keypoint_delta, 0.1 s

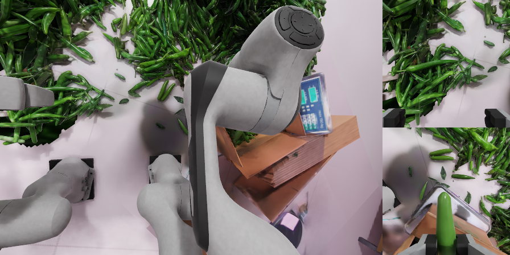R 235 434 55, 16 97 -18, 57 6 82, 17. L -327 516 33, 1 100 -2, 100 -1 -7, 78. Camera 826, 27 96 -12, 96 -27 0

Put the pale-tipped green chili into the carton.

R560503461492502511489501503
